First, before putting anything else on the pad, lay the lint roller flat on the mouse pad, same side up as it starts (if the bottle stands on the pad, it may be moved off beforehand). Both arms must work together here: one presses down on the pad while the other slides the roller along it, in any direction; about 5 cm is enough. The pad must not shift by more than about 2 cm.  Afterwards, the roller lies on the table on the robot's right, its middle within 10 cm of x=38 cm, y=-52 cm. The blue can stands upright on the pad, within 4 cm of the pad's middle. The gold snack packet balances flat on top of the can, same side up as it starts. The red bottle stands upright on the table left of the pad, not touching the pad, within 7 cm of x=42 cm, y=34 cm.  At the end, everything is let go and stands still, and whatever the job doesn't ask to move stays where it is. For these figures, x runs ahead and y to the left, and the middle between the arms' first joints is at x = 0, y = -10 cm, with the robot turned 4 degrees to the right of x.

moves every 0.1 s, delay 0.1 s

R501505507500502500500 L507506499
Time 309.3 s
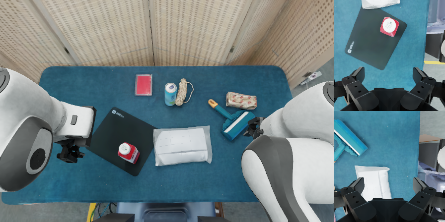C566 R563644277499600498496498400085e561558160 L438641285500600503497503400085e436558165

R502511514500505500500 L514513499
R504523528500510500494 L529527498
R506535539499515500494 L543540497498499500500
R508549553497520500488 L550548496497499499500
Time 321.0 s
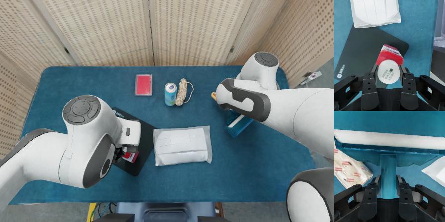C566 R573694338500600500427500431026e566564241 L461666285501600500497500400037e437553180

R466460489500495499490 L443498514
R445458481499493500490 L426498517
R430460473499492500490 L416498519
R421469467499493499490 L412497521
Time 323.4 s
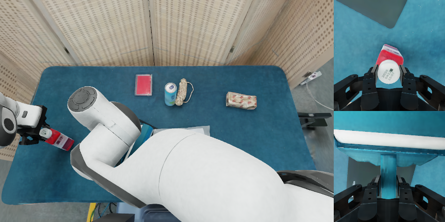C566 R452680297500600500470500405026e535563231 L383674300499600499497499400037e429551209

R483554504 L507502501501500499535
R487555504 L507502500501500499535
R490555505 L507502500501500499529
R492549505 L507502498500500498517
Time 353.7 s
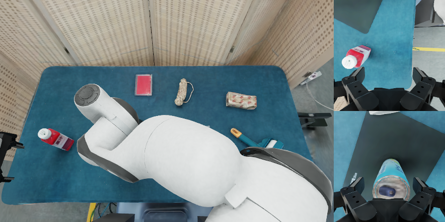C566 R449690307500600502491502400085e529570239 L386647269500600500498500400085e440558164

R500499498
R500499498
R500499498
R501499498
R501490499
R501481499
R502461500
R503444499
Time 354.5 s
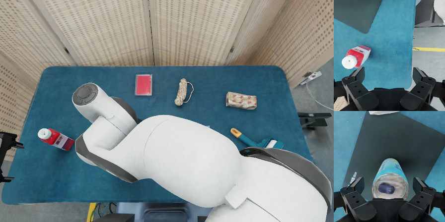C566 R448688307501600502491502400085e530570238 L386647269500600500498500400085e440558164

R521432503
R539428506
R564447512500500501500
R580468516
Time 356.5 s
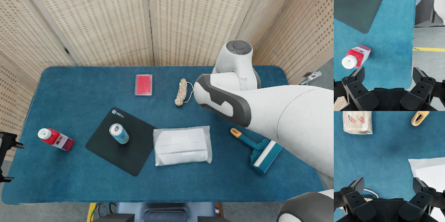C566 R557685341502600500485501401085e561563239 L386647269500600500498500400085e440558164

R577524531
R577525531502500502500
R568525529
R560525526
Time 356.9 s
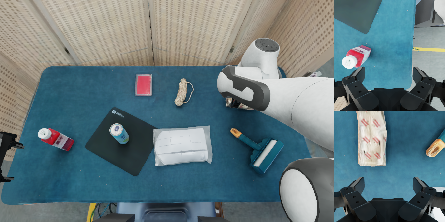C566 R578691348502600500484500401085e567568246 L386647269500600500498500400085e440558164

R544522521502501502500
R533519518
R521515514
R515512511
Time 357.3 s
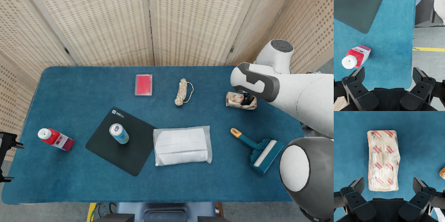C566 R592697353501600500483500401085e572574253 L386647269500600500498500400085e440558164

R509510508
R507508506
R506505505
R505503504
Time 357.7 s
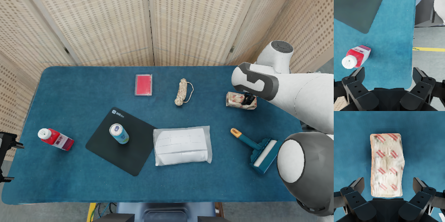C566 R594700355501600499483500401085e573577255 L386647269500600500498500400085e440558164

R505501504
R505501504
R505501504
R505501503
R505501502
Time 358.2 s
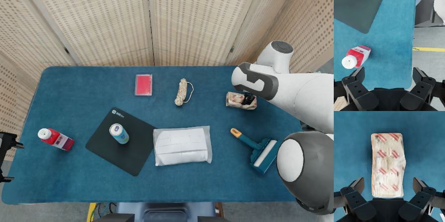C566 R594701355501600500483500401085e573577255 L386647269500600500498500400085e440558164

R504501501
hold
hold
hold
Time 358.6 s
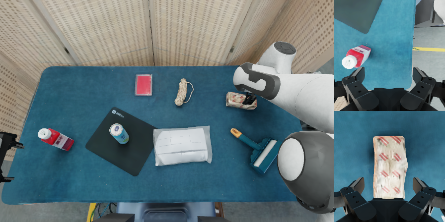C566 R596701356500600502483502401085e574577256 L386647269500600500498500400085e440558164

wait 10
R501507498500505500500
R505514496500510500500
R505521496500509500500
R505526495499507499500
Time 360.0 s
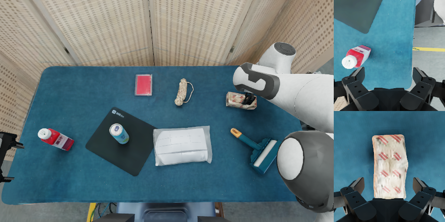C566 R595702356499600502480502402085e574578256 L386647269500600500498500400085e440558164

R504528496499505499500
R502528497500504499500
R502524498500503499500
R502520499500503499500
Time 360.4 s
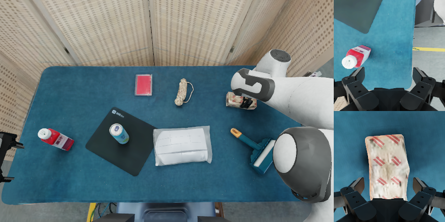C566 R596710355499600502478501403085e575581259 L386647269500600500498500400085e440558164

R502516499500503499500
R502512500500503499500
R502507501500503499500
R502504501500503499500
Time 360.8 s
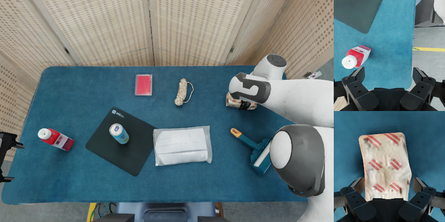C566 R596715355500600502477501403085e575584261 L386647269500600500498500400085e440558164

R502501501500503499500
R502501501
R502501501
R502501501
R502501501500502499460
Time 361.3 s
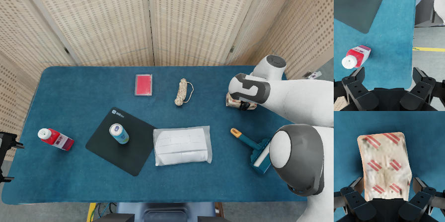C566 R596716355500600502476502403085e575584261 L386647269500600500498500400085e440558164

R502501501500501499460
R502501501500500499460
R502501500499500499460
R501502499499500499460
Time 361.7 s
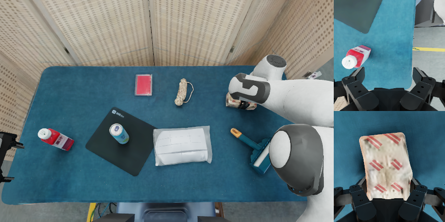C566 R596715355500600502475502403067e575584261 L386647269500600500498500400085e440558164

R501502499499500500460
R501501499499500500460
hold
hold
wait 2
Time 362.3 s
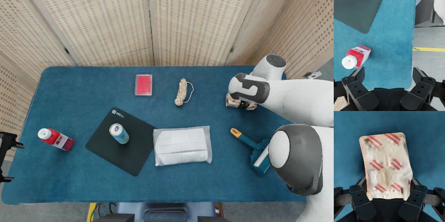C566 R596716355500600502475502403067e575584261 L386647269500600500498500400085e440558164

R501494499
R501487499
R501474499
R501462500
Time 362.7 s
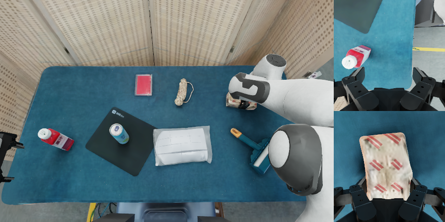C566 R597715355500600501475501403067e575584261 L386647269500600500498500400085e440558164

R500456499
R499454497
R498461495
R497468494
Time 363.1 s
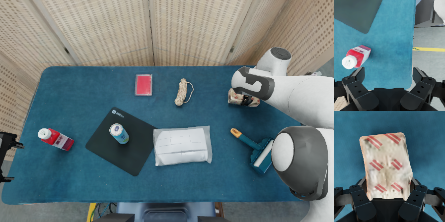C566 R597706357500600501474501403067e574581259 L386647269500600500498500400085e440558164

R497478493
R497484492
R497487492
R497488492
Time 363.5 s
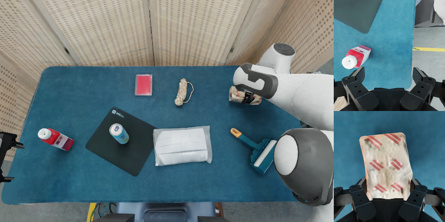C566 R597704357500600501474501403067e574579257 L386647269500600500498500400085e440558164

R497488493
R497488493
R497488493
R497490493
R497493494
R498498496
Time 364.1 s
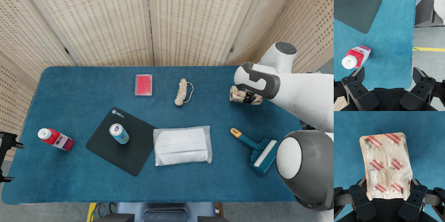C566 R597701356501600501475501403067e574578256 L386647269500600500498500400085e440558164

R499501499
R500503501
R501503502
R501503503
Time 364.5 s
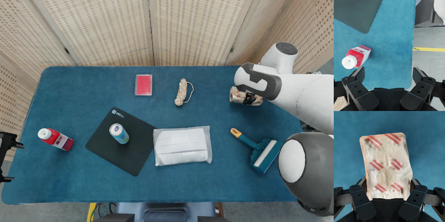C566 R596700354500600501475501403067e574576255 L386647269500600500498500400085e440558164

R501502503
R501502503
R501502503
R501502504
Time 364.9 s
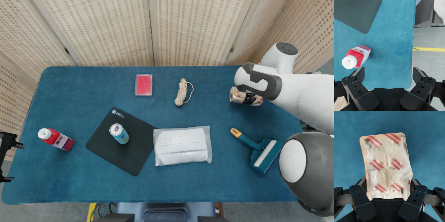C566 R596700354500600501475501403067e574576255 L386647269500600500498500400085e440558164

R501502504
R501502504
R501502504
R501502503
R501501503
R501500503
R501500502
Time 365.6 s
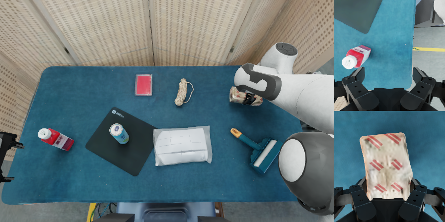C566 R597701354500600501475501403067e574577255 L386647269500600500498500400085e440558164

hold
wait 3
R497491499
R494482498
R483466494
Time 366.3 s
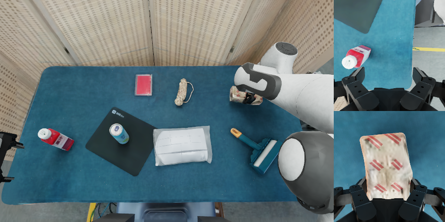C566 R597701355500600502475502403067e574577255 L386647269500600500498500400085e440558164

R472452488
R452443480499498500490
R436441472499496500490
R422450463499495499490
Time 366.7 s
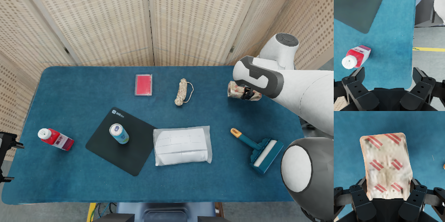C566 R589690356500600503476502403067e571572251 L386647269500600500498500400085e440558164

R415461457498495499490
R413472453498494499490
R415479453498494500490
R418483454499494500490
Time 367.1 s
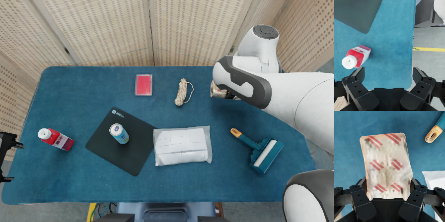C566 R564678349500600503482502402067e564564241 L386647269500600500498500400085e440558164

R421483455499495499490
R422483457499495499490
R422482458499495499490
R422482458499495499490
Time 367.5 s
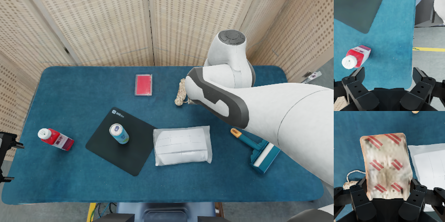C566 R537674340499600502488502401067e558559233 L386647269500600500498500400085e440558164

R423482458499495499490
R424482459499495499490
R425482460499495499490
R425484461499495498490
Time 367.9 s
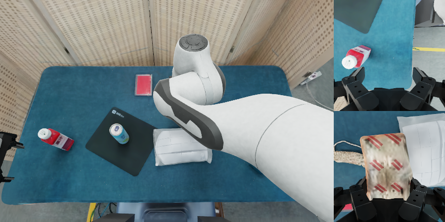C566 R511669330499600502494502400067e553557228 L386647269500600500498500400085e440558164

R426484462499495498490
R427486466499495498490
R428487469499495499490
R431490472499495499490
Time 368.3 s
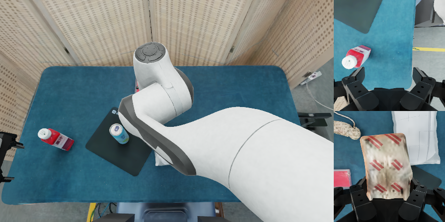C566 R487665319499600502499502400067e548557226 L386647269500600500498500400085e440558164

R433495475499495499490
R434502478498495499490
R433507479498495498490
R440515482498495498490
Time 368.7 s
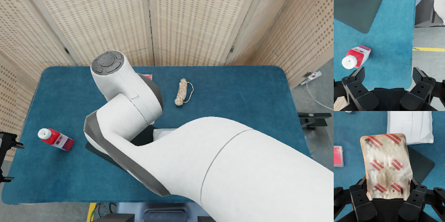C566 R466662311499600504505504400067e543558226 L386647269500600500498500400085e440558164

R446520484498496498490
R462525488498497499490
R475527492498498499490
R487525496
